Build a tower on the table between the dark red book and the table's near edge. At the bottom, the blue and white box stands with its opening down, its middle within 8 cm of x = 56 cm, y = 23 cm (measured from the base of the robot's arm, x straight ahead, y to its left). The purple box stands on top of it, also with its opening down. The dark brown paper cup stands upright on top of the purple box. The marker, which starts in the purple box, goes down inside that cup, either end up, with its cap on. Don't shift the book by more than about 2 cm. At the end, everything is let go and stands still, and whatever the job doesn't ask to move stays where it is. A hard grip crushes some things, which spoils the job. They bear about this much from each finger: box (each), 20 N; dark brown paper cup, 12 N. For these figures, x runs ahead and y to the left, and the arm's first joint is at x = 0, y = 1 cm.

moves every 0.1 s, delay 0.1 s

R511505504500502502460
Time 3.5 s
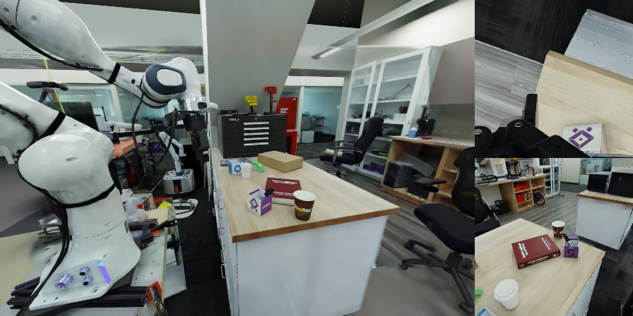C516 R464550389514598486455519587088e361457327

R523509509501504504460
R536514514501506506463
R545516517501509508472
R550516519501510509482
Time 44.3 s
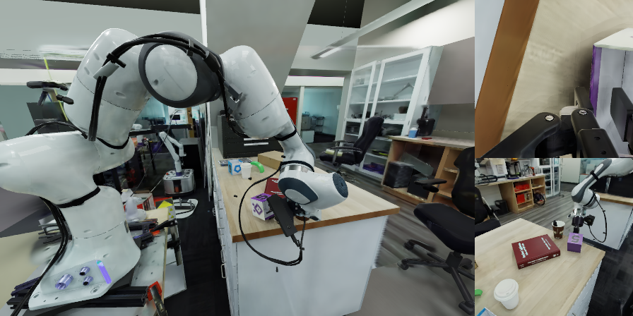C516 R529614400459570559461429558022e472484335

R499498500
R499498500
R498499499
R498499499
R499499499
R499499499
R502499494
R505499489
R508498484
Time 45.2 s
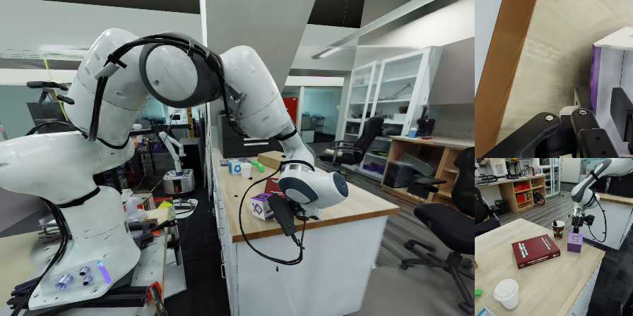C516 R529614399459570559461429558022e472485335

R511496482
R514484480
R515473480
R514454480
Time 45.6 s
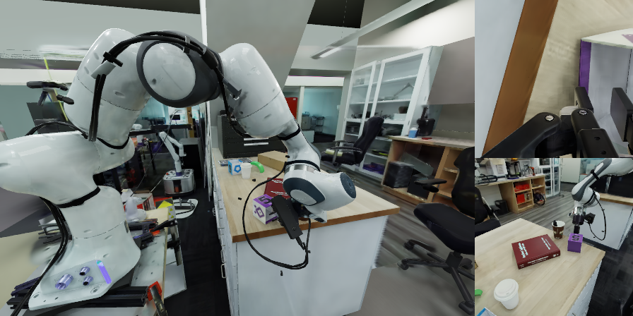C516 R531612395459570558461429558022e472484334

R513439482500502500500
R504432498497506500508
R495430514495510499508
R484446532493513499506
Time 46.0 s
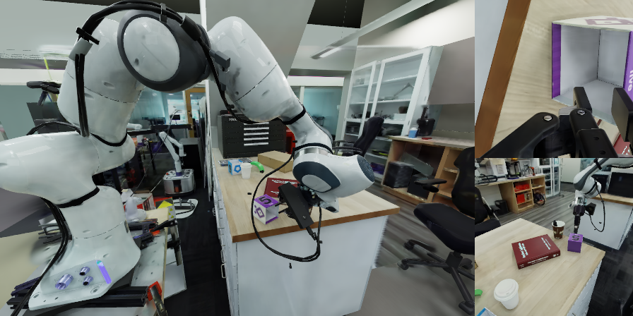C516 R536597391461571558462430560027e467478334

R475463541492514499500
R472479543491516498500
R472492543491517498500
R473497541491518498500
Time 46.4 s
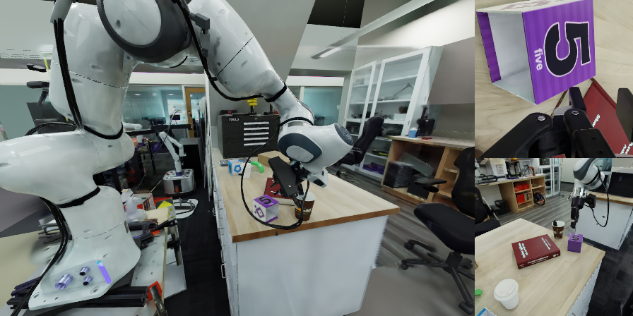C516 R532584403467575557469434568030e458467339

R475500539491518497500
R481500526493514497500
R482500526493514497500
R483499527493515498500
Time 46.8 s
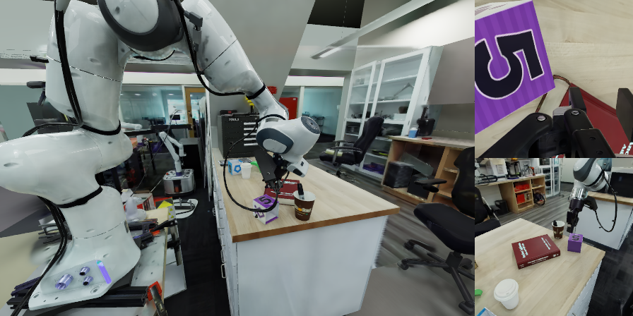C516 R526583416475580555478440577030e451461346

R482499534492517498500
R485499526494513498500
R483498528493513497500
R483498529493515497500
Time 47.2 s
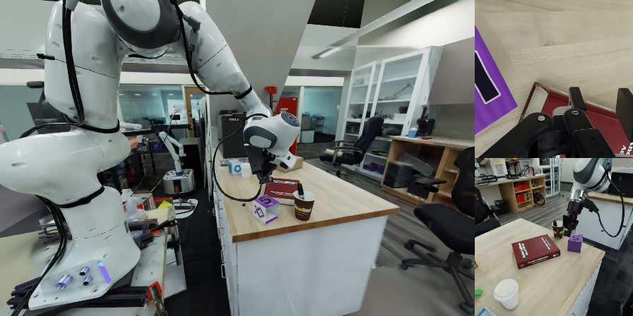C516 R521583426482583552487445583030e447458351

R482498534492517497500
R485499525494513497500
R484499526494513497500
R485499526493514498500
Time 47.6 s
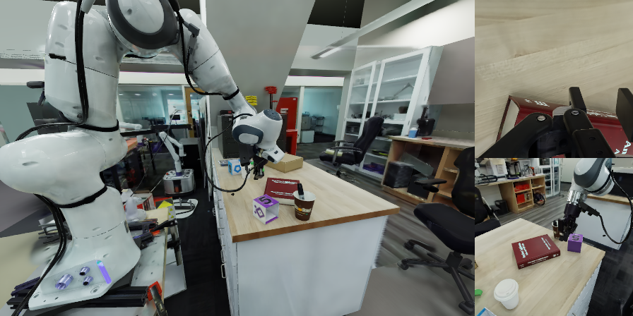C516 R516583437489587549496451587030e443457356

R484500531492516498500
R487500523494512498500
R486500525494513498500
R487501525494514498500
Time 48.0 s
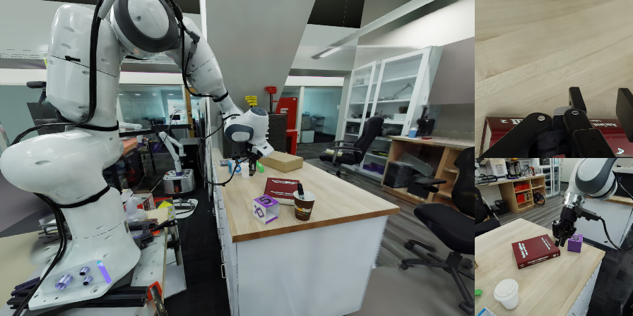C516 R512582448495590544506456590030e440456361

R487501530494516498500
R489501523496512498500
R489501527497513498500
R491501529497514499500
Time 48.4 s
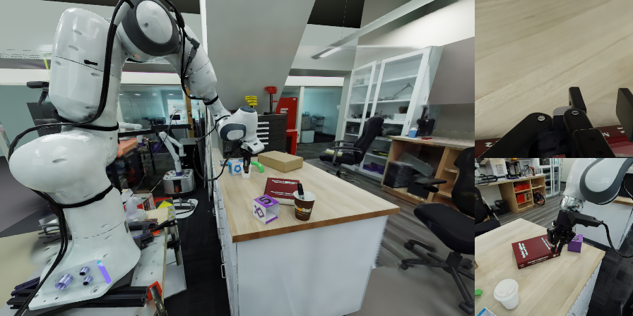C516 R507582457500592539517461591030e438457366

R490502536497516499500
R493502530499512500500
R493504535500513500500
R495506537500514501500
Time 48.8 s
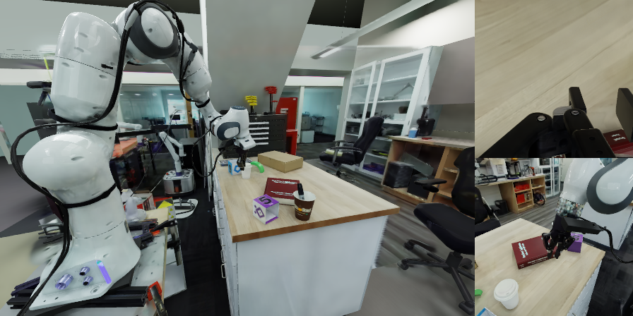C516 R502581466505593536528464589030e435457370

R494508543500516501500
R496509535501513501500
R495510538502513501500
R495510540502514502500
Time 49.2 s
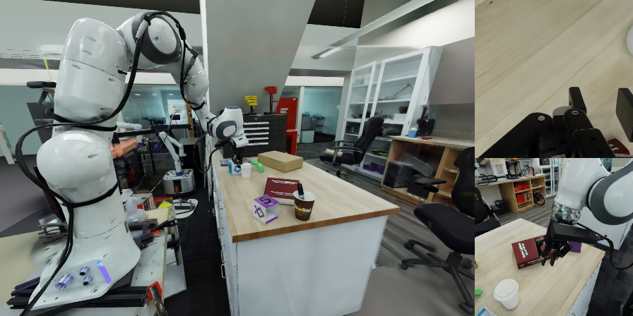C516 R497581476508594534540466585030e433459376

R494510546502516502500
R496510538502512501500
R495511540503513502500
R495512541504515502500
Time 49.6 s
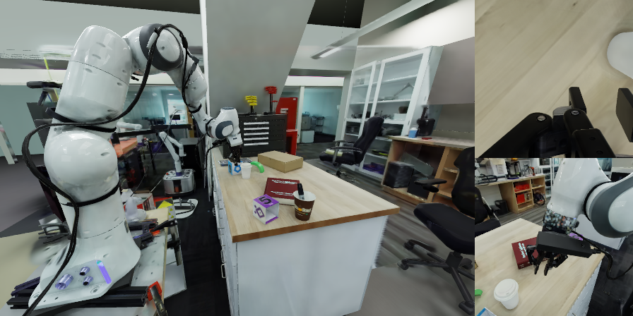C516 R494582486510593534551466578030e432462382

R494512546504517503500
R492512551505517503500
R490513554505518503500
R491514554505518503500
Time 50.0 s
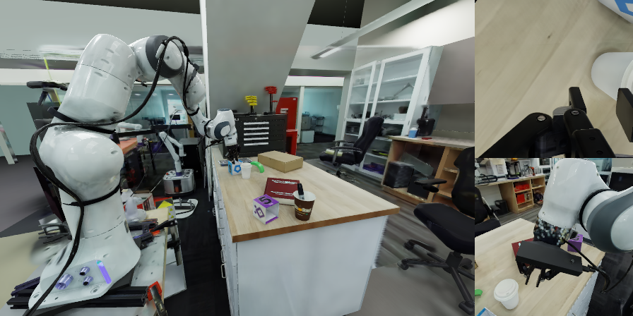C516 R490582498513593535564465568030e429465389

R491514554505518502500
R491515554505518503500
R491515553505518503500
R492515552504517503500
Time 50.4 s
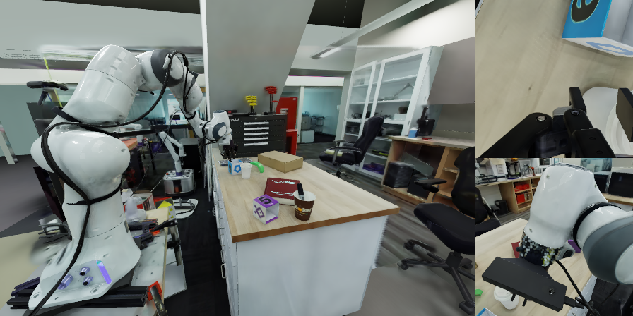C516 R485583512516591537576464554030e426471397

R493515548503516503500
R495514542503514503500
R497514536502512502500
R499513527501509502500
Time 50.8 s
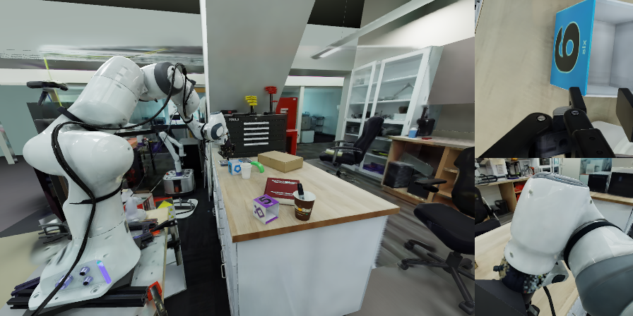C516 R480584524519590539584465540030e422478404

R500513522501508502500
R501513519501507502500
R501512516501506502500
R500512515501505502500
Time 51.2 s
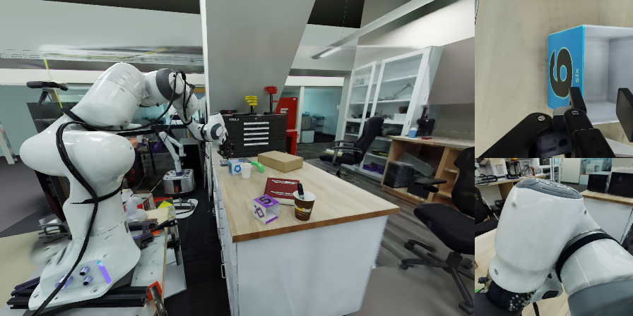C516 R479585530521590539587465534030e420482408

R499512514500505502500
R499513513500505502500
R498513513500505501500
R499513512500504501500
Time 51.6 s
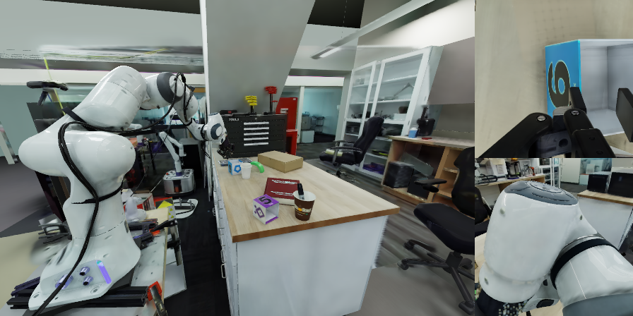C516 R479585533522590538589465530030e420485409

R500512509500503501500
R501512506
R502512503
R502511502
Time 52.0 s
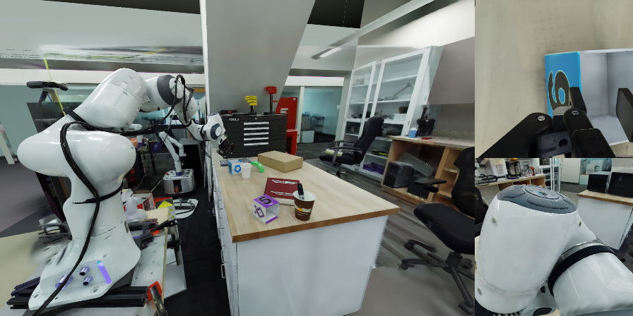C516 R478585535523589539590465528030e419486411

R502511502
R501510502
R501508502
R501504502
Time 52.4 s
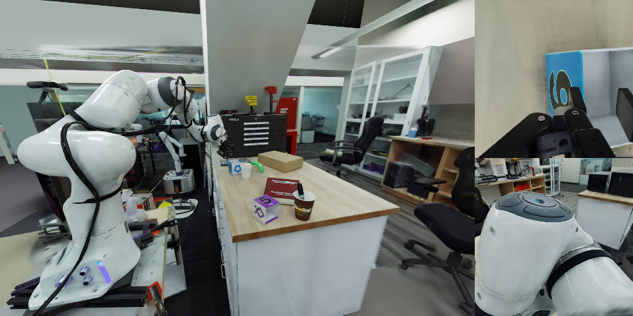C516 R478587535523590538590466527030e419488411

hold
hold
R500498499
hold
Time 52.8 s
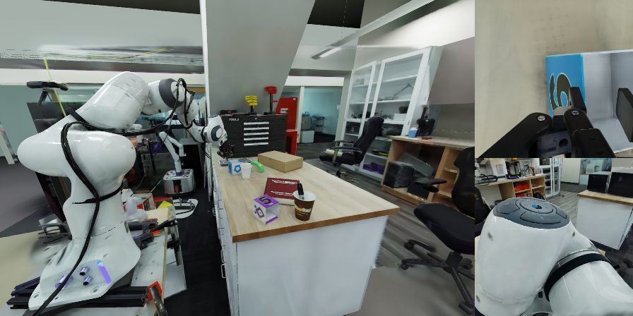C516 R479588536523590538590466527030e419489412

R499500499
R498500499
R498500499
R498499499
R498499499
R498499499
R501505497497500499500
R503511495494501498500
R505516496490501496500
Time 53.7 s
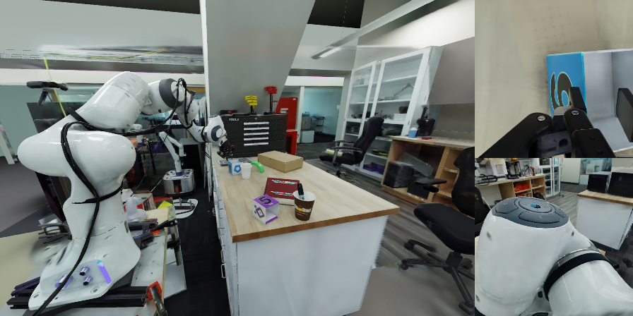C516 R478589535522590537590467527030e419489412

R507519499488501494500
R508515503491501493500
R507515506492501493500
R507514506492501492500
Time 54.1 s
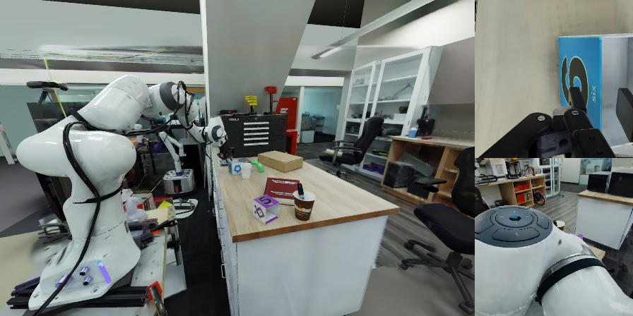C516 R479593533523593527590469530030e419492414

R508513506492501492500
R508510507494501493500
R508509507494501493500
R508509506494501493500
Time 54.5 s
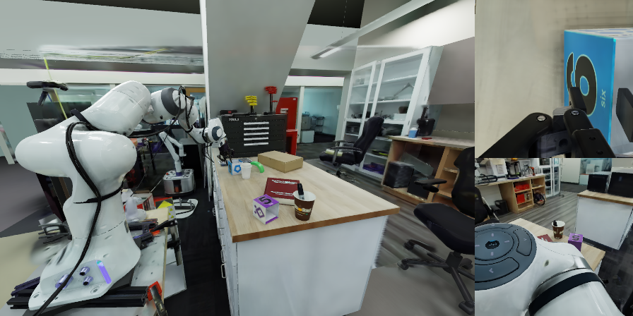C516 R479597533525595520589469533030e418498416

R508509506494501492500
R507508506495501493500
R507506507497501493478
R506503506498501494478
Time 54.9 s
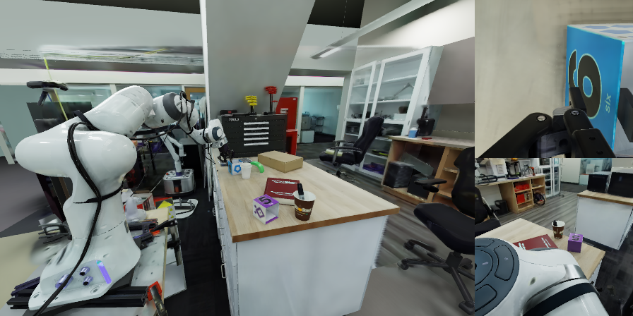C516 R479599533527595515589469535029e418502418

R506501505499501494481
R506500504499501495490
R505500504500501495500
R504501503500500496500
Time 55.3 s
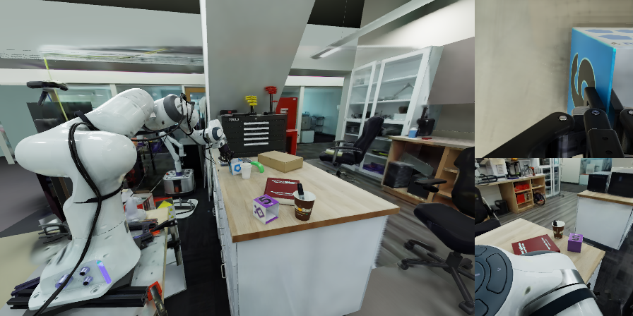C516 R480600534529595514588468535008e418504418

R502501503
R501501502
hold
hold
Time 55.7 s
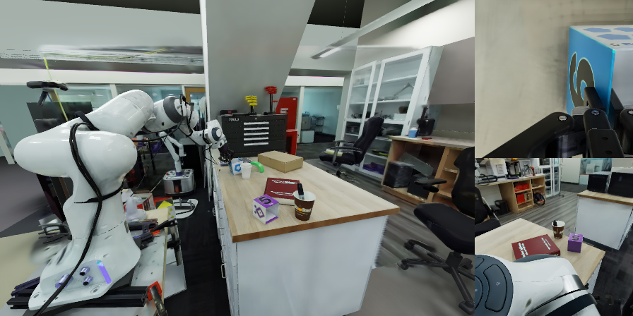C516 R481600535532594514587465535008e418506419

hold
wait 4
R502500500502500497500
R504499501503500494500
R505499501505500489500
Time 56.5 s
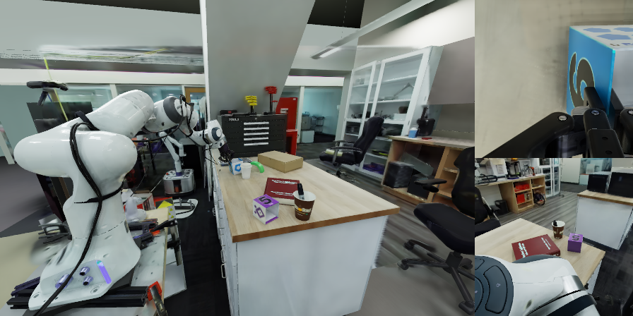C516 R481600535533593514587464535008e417506419

R505498500505500486500
R504495499505500486500
R503491498506500486500
R504480497504500491500e475487499
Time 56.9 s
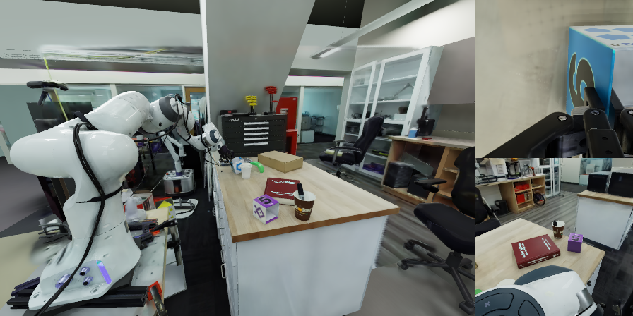C516 R483600537545587519581451533008e413506420

R505470496503501495500e480482497
R503473495
R501480495
R499489493
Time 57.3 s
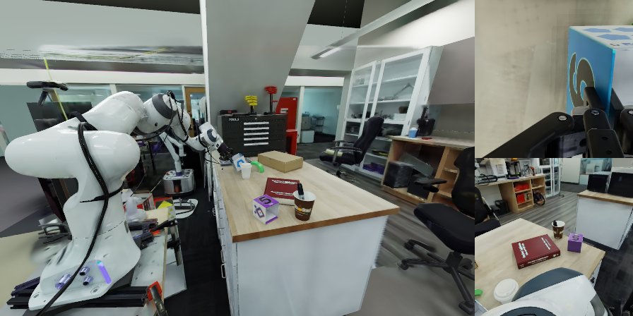C516 R485594538552583521577444531008e408505420

R498493492
R497494492
R496494493
R497495494
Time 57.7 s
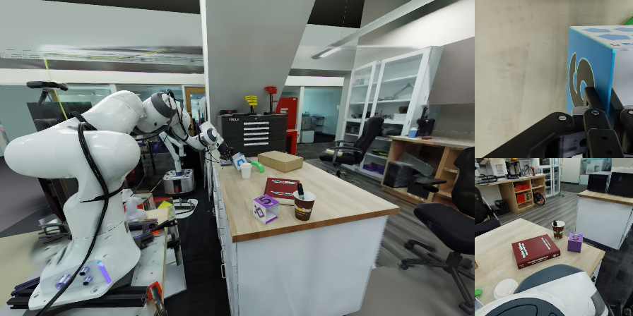C516 R485593537552583522577444530008e407504420

R497498495
R499500497
R500502499
R500502501
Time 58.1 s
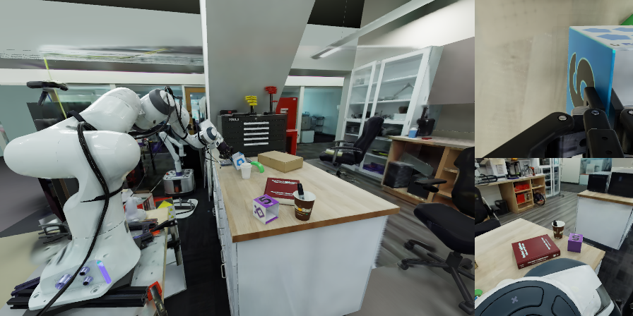C516 R484592536550584521578445530008e407501419

R501502502
R500501503
R500501503
R500501503
R500501503
R501501503
R501501503
R500500502500495500500
R499500502500490500500
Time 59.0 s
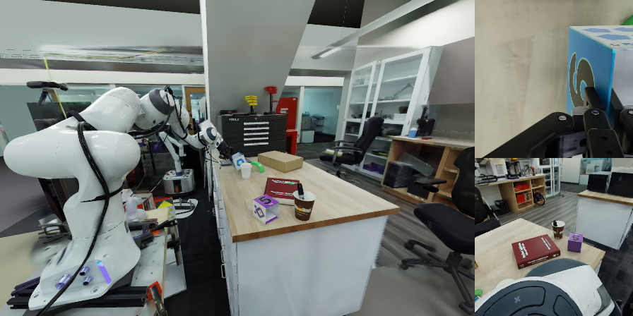C516 R484592536550584521578445531008e407501419

R499500501500483500500
R498500496499478501500
R498498492499475501500
R496495490498474502500
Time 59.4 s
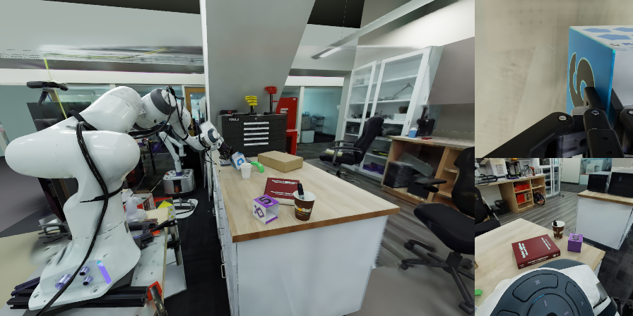C516 R484593538547583530571444543008e409500418

R494493489498473502500
R492492488498472502500
R491492487498471501500
R490493486498471500500
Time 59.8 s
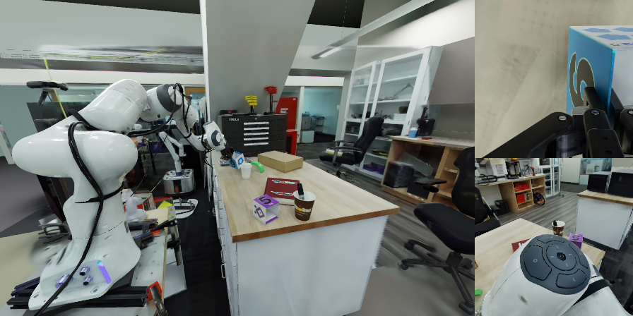C516 R483592538536583542557445561008e417494415

R489494484498471500500
R488496482499471500500
R487497479499471499500
R487497476500471499500
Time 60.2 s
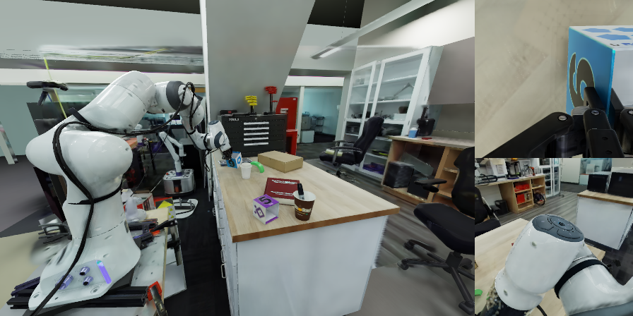C516 R481591537522583550538445574008e428489409

R486498473500471498500
R485498472500471499500
R485499471500471498500
R485500471501471498500
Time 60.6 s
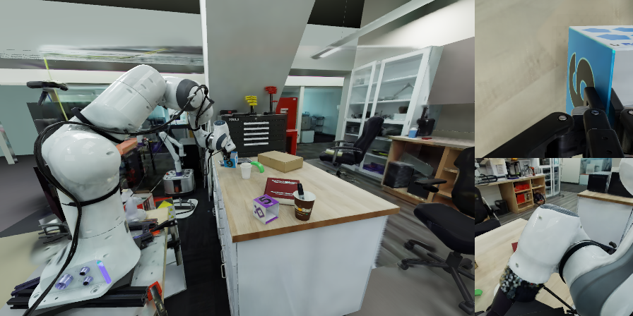C516 R478590533507582556515443581008e441486401

R490502461502472499500
R494506452502473499500
R498509457501480500500e537499459
R503511454501485500500
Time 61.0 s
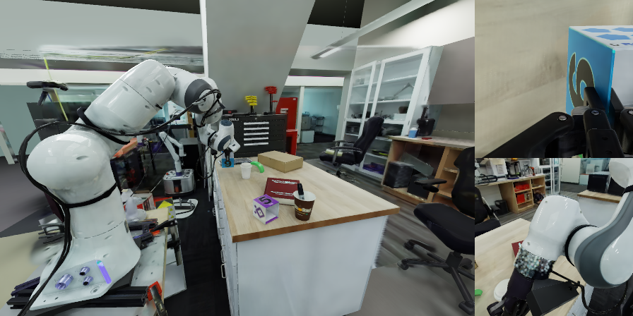C516 R476588524493580560492439579008e454485389

R503511453501488501500
R503511450502489502500
R503509459501492502500
R506509457501494502500
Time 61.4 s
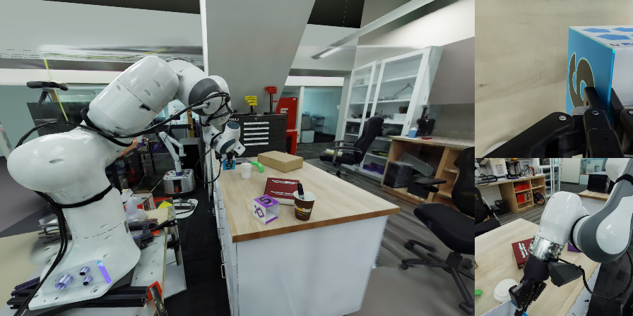C516 R479589512486578562483437576008e462484377

R507510457502494502500
R507510453502494502500
R506509461501495502500
R508510459501496502500
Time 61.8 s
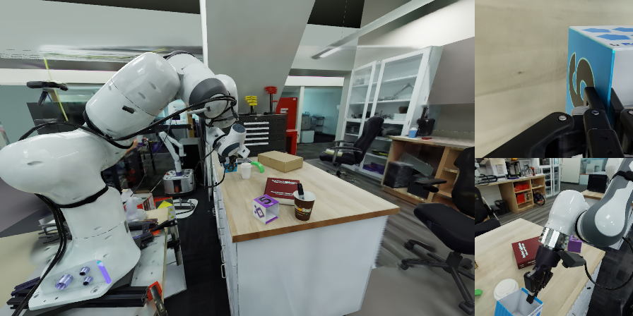C516 R483590501482575563479434573008e468485366

R509510458502496502500
R510511454502496502500
R507510462501497503500
R508510461501498503500
